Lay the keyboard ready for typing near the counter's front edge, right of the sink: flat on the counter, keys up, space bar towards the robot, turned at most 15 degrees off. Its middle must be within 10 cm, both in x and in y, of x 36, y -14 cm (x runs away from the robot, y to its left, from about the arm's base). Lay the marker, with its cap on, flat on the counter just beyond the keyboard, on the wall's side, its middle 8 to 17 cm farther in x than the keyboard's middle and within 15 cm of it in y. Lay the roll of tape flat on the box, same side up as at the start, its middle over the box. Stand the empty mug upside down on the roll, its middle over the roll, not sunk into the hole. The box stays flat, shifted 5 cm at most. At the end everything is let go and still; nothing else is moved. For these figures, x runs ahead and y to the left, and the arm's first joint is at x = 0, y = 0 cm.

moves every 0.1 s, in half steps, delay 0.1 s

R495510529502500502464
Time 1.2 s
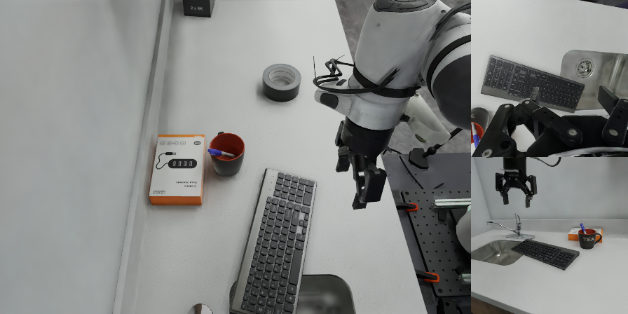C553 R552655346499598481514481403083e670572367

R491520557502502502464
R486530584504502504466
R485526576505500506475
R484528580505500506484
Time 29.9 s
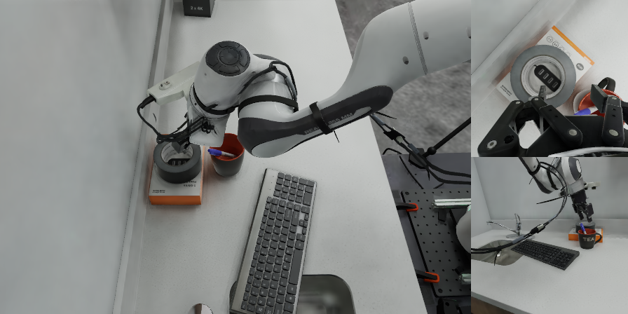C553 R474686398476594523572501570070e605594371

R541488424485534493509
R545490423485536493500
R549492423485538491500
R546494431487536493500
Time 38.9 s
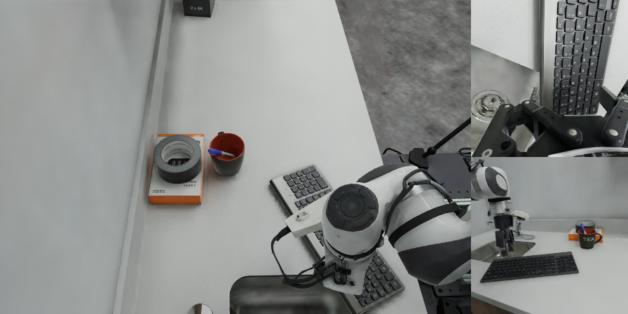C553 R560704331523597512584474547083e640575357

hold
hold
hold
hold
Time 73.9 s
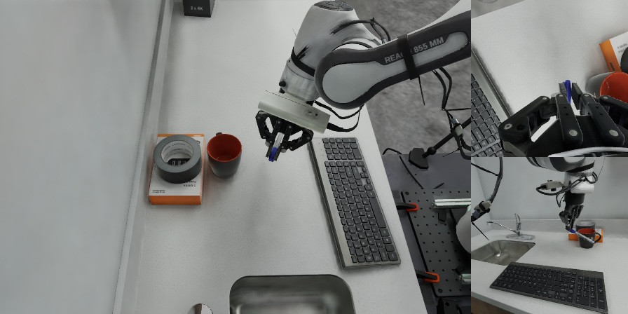C553 R521683387477595477407485534011e641574369

R562538480523476492490
R564546478525474490490
R551538483521478492490
R544550480521476490490
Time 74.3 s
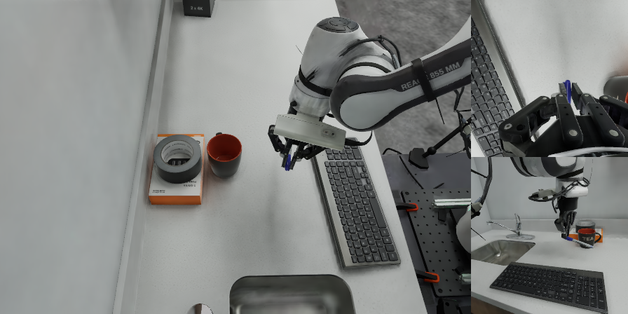C553 R531689385486598486403489519011e644574368

R540560478523472488490
R529550483517480492490
R516558482517480490490
R509562485515482491490
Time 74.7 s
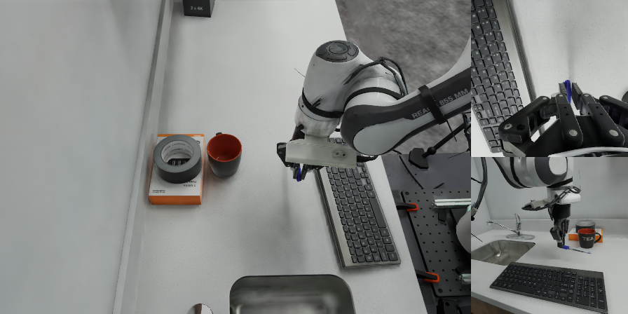C553 R537696382494600495400494506011e643574367

R505564487515482491490
R499552488509486493490
R495546488506492497490
R491540493
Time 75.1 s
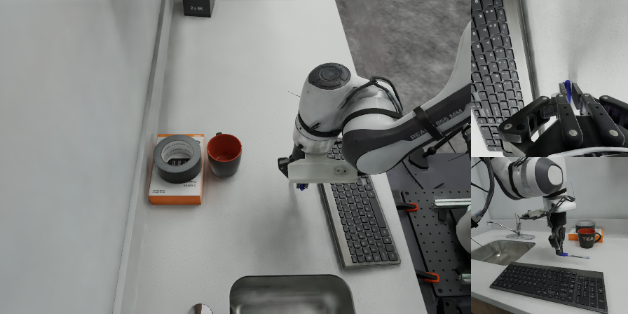C553 R540704381500600501400500497011e639575367

R489536495
R491534495502498502490
R493532495
R493524493
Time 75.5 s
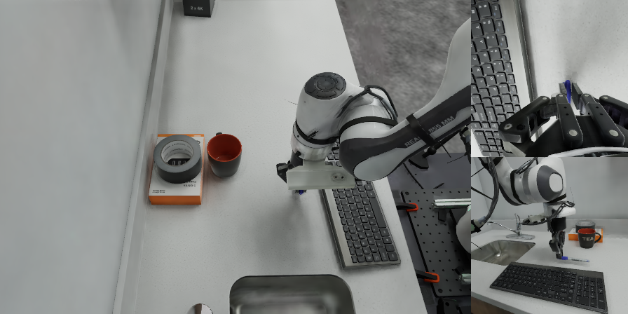C553 R539708381501600502400501495011e636576368

R493522493
R493522493
R493526493
R495522494
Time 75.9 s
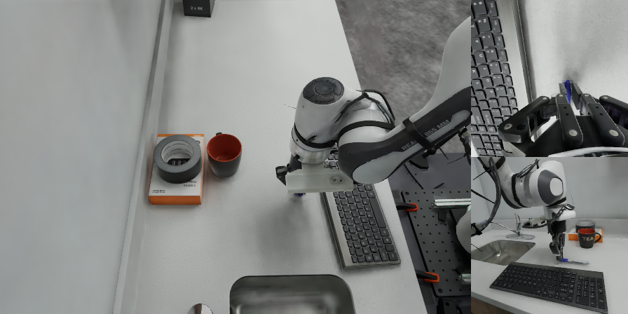C553 R539711381501600502400501495011e634576369

R495518494
R493512495
R493508495
R493506495
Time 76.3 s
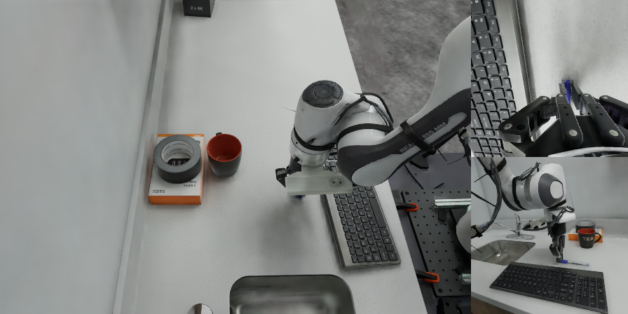C553 R539712381501600502400501495011e633577369

R495508494
R499506494
R500506496
R502506498
